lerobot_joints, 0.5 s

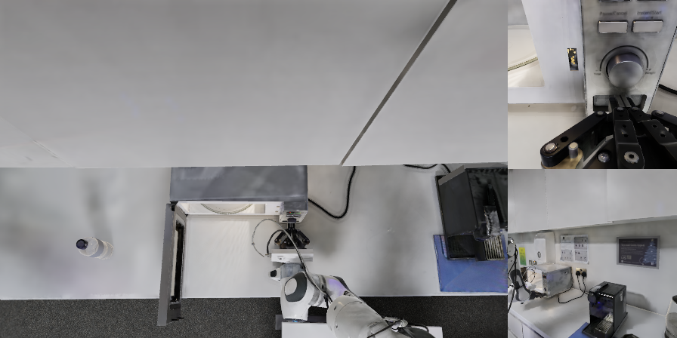R joints 15 8 25 -145 -131 126 -24, 510 280 44, 95 3 -31, 3 -100 0, 0. Camera 270 402 1532, 28 1 -96, 3 -100 0
{"j1.pos": 15.4, "j2.pos": 8.2, "j3.pos": 25.2, "j4.pos": -145.1, "j5.pos": -130.9, "j6.pos": 125.8, "j7.pos": -23.7, "grip.pos": 0}

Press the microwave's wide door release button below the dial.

{"j1.pos": 14.9, "j2.pos": 10.0, "j3.pos": 24.5, "j4.pos": -143.0, "j5.pos": -131.7, "j6.pos": 125.8, "j7.pos": -23.9, "grip.pos": 0}
